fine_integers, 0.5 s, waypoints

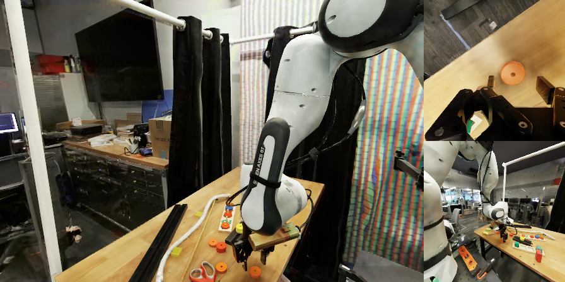R 432 31 31, 0 0 -100, 40 92 0, 58. Camera 108 480 561, 72 -65 -22, -68 -73 -5
43174,3141,3066,6451,30727,-14,5802

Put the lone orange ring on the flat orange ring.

42642,3249,1337,6475,30743,-27,5796
